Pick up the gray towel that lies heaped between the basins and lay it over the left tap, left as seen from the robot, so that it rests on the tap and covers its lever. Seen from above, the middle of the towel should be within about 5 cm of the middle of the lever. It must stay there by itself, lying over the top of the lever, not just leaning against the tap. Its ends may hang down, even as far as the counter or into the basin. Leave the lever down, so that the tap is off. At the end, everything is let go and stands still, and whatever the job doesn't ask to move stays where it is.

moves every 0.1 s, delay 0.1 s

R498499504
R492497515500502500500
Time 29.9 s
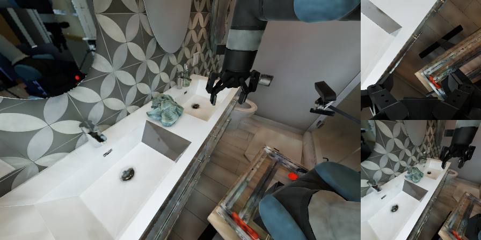C541 R544563339500600496600500509085

R483495532500504500500
R472495550501507499500
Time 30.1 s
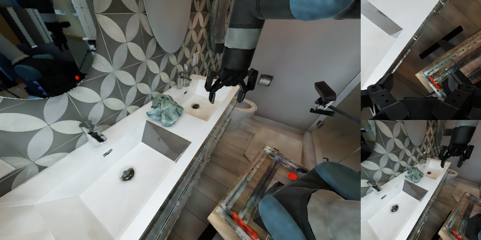C541 R542562342500600496600500508085

R462498565501509499500
R454505576501510499500
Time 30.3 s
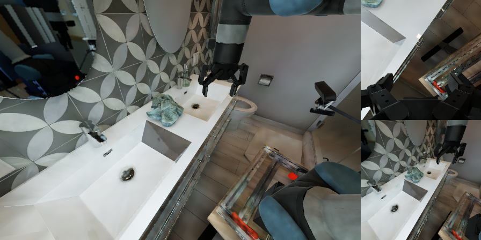C541 R537561351500600497600500503085

R447514584501511500500
R442526588501512500500
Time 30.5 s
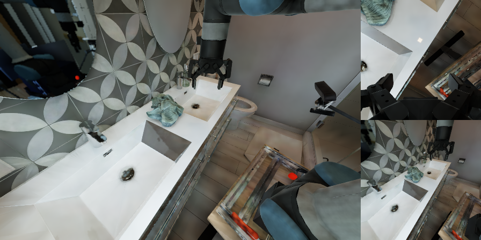C541 R528562366500600498600500497085

R438537589501513500500
R437548586500512499500
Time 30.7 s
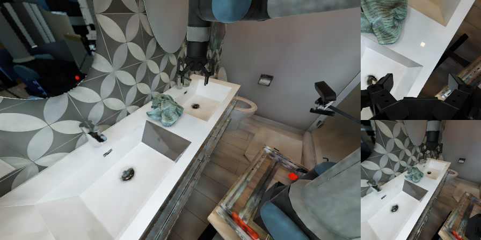C541 R517566382500600499599500489085

R438556579500512499500
R442561569501511499500
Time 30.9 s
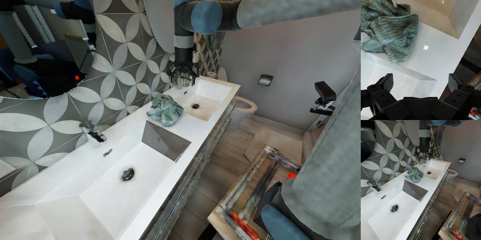C541 R506575398500600499598500481085

R448562557501510500500
R457557545501508500500
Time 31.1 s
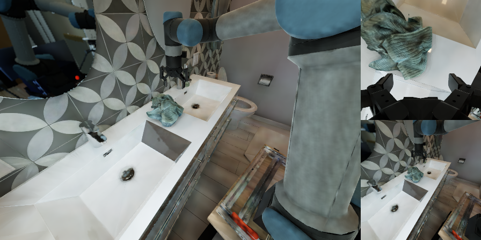C541 R495586410500600500597500474085

R468547532500506500500
R480532519500504500500
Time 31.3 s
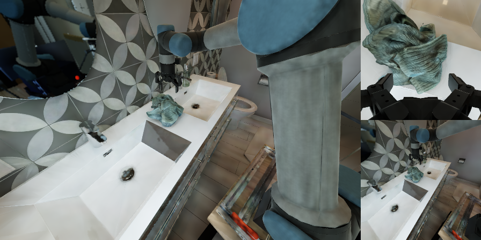C541 R488595418500600501595500469085

R491516507
R498506501
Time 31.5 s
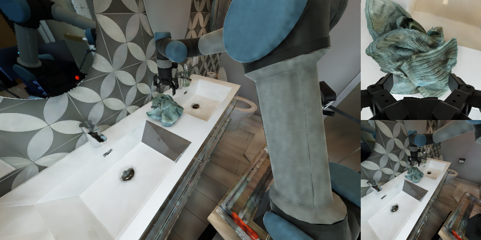C541 R485600422500600501595500467085

R500502498
R500502498
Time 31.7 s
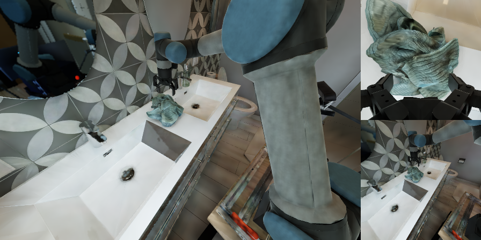C541 R484601422500600501594500467085

R500502498
R500502499
R500502499
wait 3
R500507500499499499500
R500513501
R500517502500498500500
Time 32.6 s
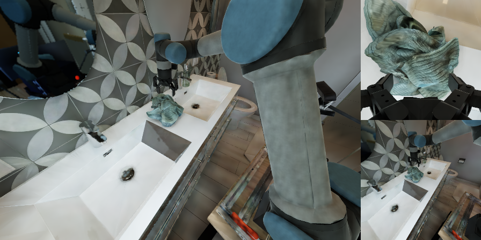C541 R484602421501600500595499468085

R500516502501498500500
R500516502500497500500
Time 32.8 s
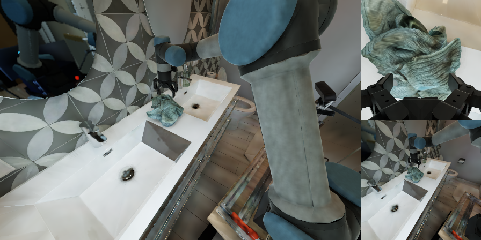C541 R484605422500600500595500469085

R501517503
R500517503500497500500
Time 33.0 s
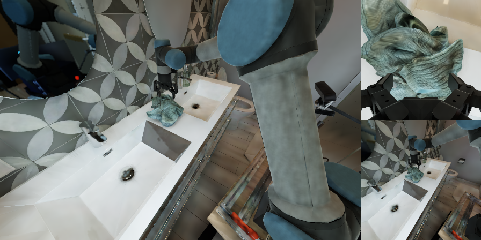C541 R484608422501600500595499470085

R501515503
R501513503
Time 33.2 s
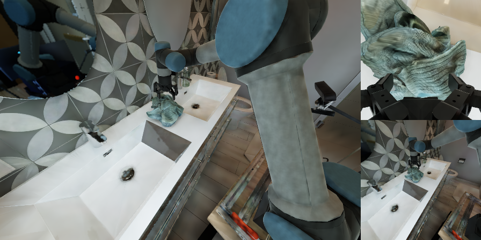C541 R484611422501600500596499471085

R501512502500498500500
R501512502
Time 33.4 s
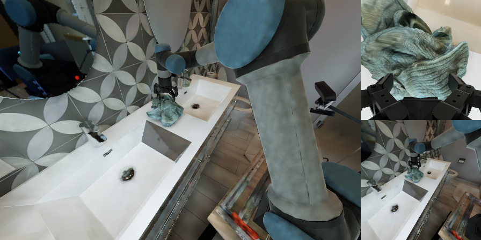C541 R484613422501600500596500472085

R501511502
R502510502
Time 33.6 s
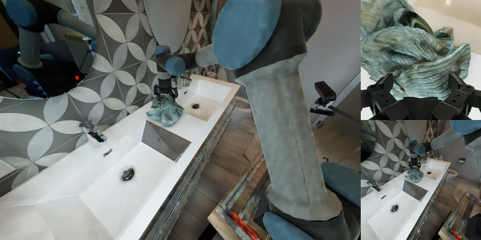C541 R484615423501600500596500474085

R502509502500499500500
R502508502
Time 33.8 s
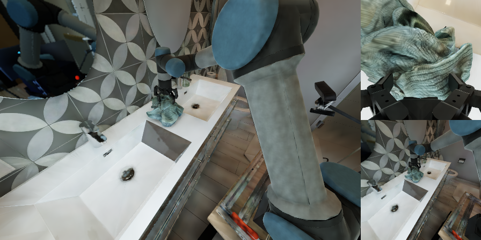C541 R484617423501600500597500474085

R501508503
R501507502500499500500
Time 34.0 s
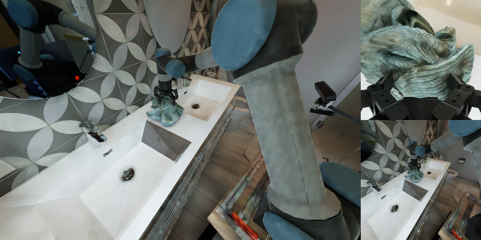C541 R484618423500600500597500475085

R501507502
R502505502
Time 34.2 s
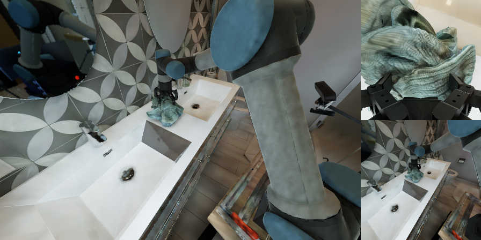C541 R484619423501600500597500475085

R502505502
R502504502
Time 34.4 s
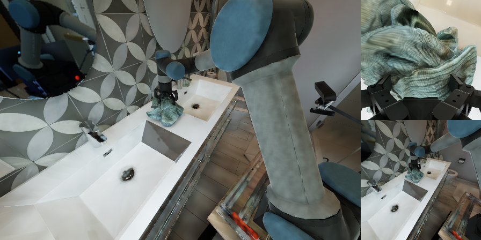C541 R484620423501600500597500476085

R501505502500499500500
R501504502
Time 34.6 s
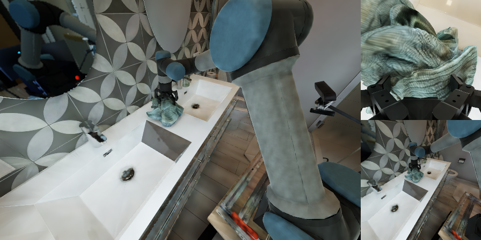C541 R484621423501600500597500476085

R501504502
R501503502
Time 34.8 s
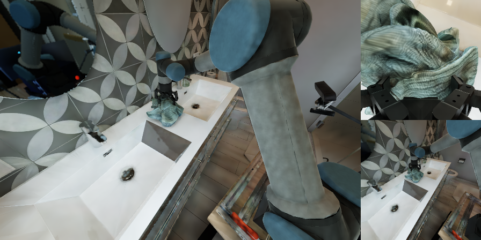C541 R484621423501600500597499476085

R501504502
R501504502
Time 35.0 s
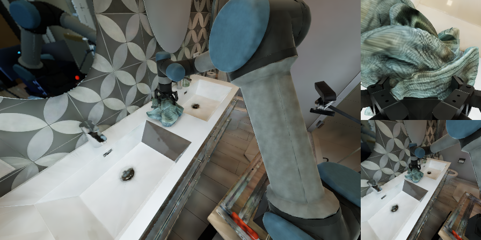C541 R484622423501600500597499476085

R502504502
R502503501500499500500
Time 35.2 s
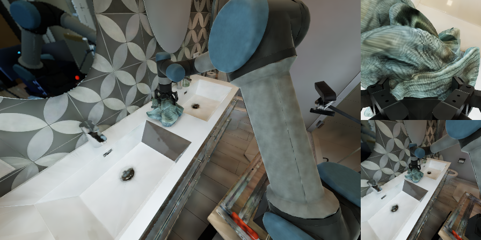C541 R484622423501600500597500476085

R502503501
R501503502
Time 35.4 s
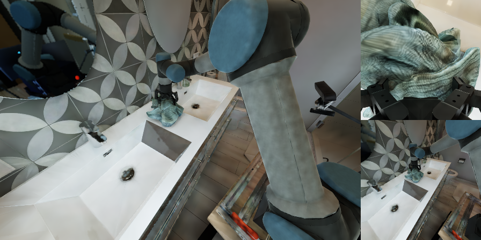C541 R484623423501600500597499477085

R501504502
R501503502
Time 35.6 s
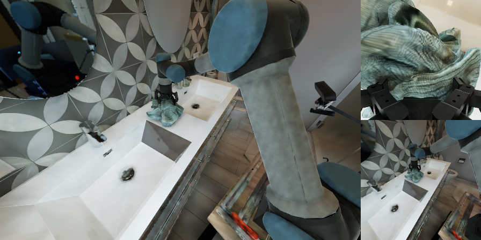C541 R484623423501600500597499477085

R501501502
R501500502
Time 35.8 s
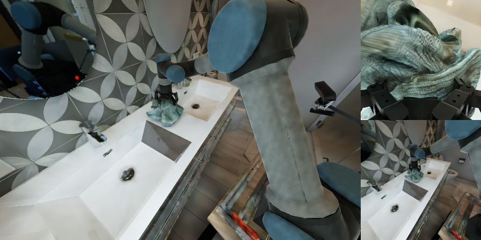C541 R484624423501600500597499477085

R501500502
hold
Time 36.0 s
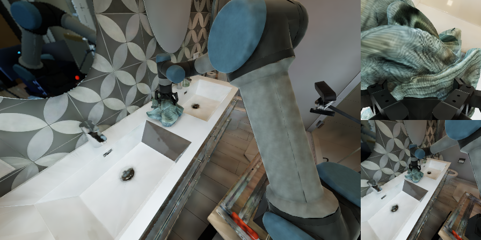C541 R484624423501600500597499477085

hold
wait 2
R500500500500500500460
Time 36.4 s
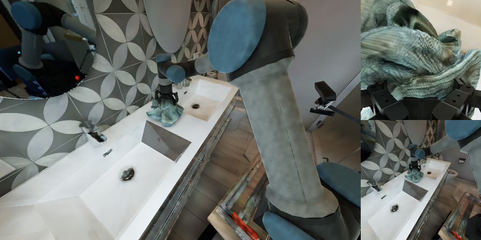C541 R484624424501600500597499477085

R500499500500500500460
R500499500500500500460
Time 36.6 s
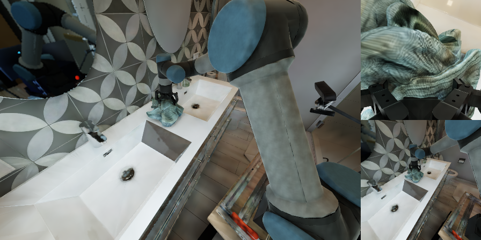C541 R484624424501600500597499477075

R500499500500500500460
R500499500500500500460
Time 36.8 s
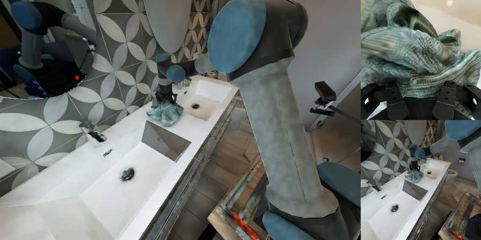C541 R484624424501600500597499477046

R500499500500500500460
R500499500500500500468
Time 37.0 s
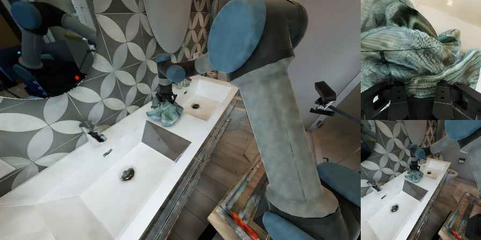C541 R484624424501600500597499477033

R500500500500500500467
R500500500500500500467
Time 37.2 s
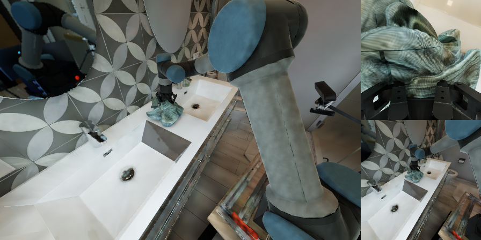C541 R484624424501600500597499477032

R497484497501502501490
R490445489502508502490
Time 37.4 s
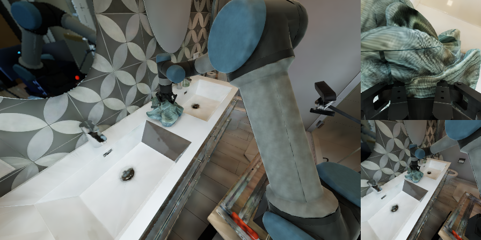C541 R484624424501600500597499477032

R484395475503515504490
R482358459503521506490
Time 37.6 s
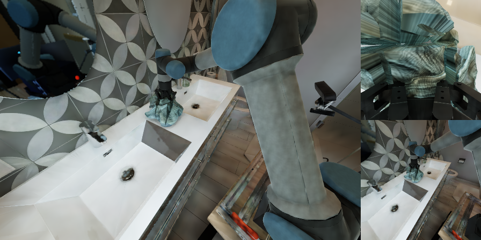C541 R483613422499600501596501472032

R489399468502515504490
R494401462502515504490
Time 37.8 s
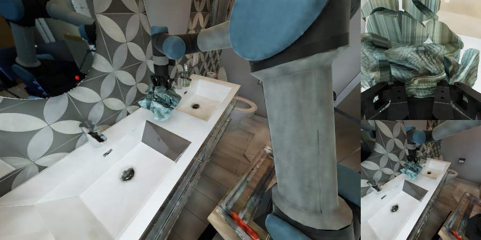C541 R480589415496600503591505460032

R498409459501514504490
R500406456502514505490
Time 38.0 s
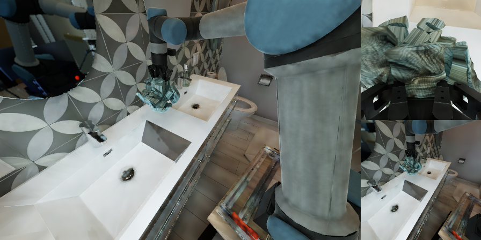C541 R479574409495600504588506452032

R500455477501507503490
R500486493
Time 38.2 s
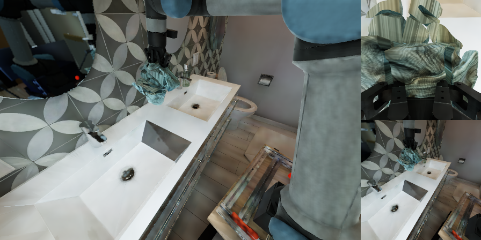C541 R479559402492600505583509445032

R499498498
R499498498
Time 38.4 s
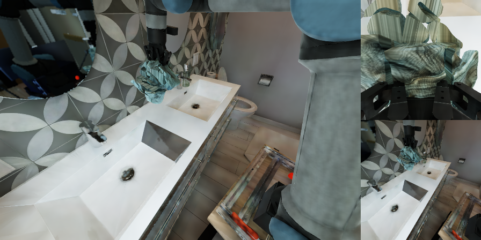C541 R479557401492600505583510445032

R499499499
R499499499
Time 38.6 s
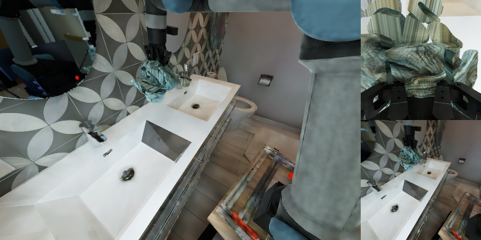C541 R479557401492600505583510445032

hold
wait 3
R484498491
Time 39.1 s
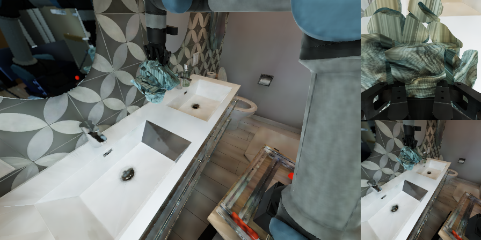C541 R479557401492600506583510445032

R444494466
R395490428501500501490
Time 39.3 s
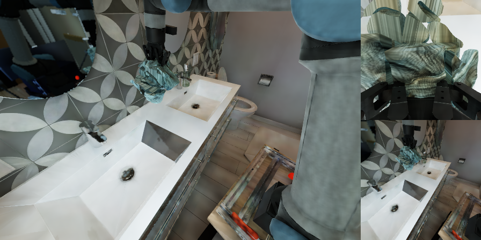C541 R476556399492599506583510445032

R417494441
R406496418
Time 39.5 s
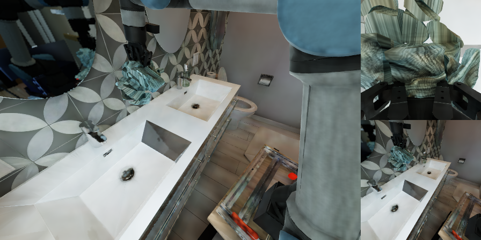C541 R457554386491599506583511445032

R402497396501500501490
R414497407
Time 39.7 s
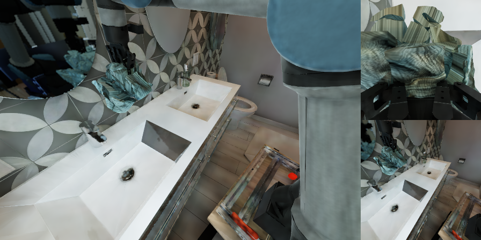C541 R442553373490599507582512445032

R438500416
R460502441
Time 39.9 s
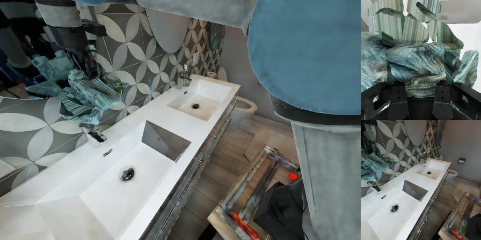C541 R427552354489599508582514445032

R466501450
R492504488
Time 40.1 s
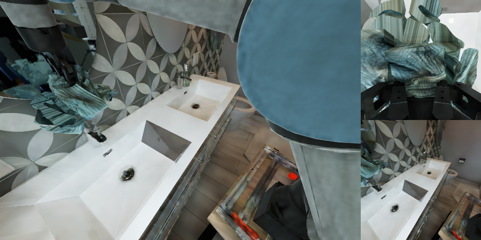C541 R418551342489599508582514445032

R500503501
R500503501
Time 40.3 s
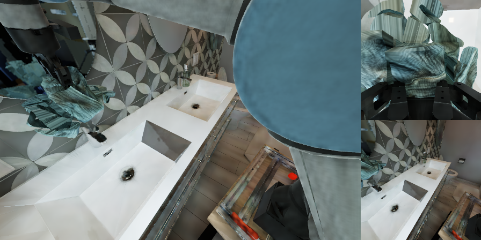C541 R417551340489599508582513445032

R500503501
R500503501
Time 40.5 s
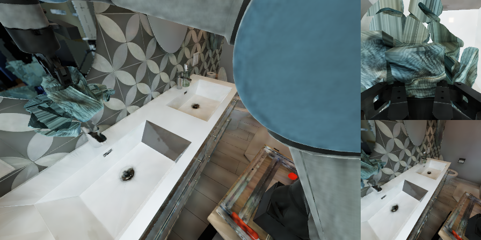C541 R417551340489599508582513445032

R500503501
R500502501
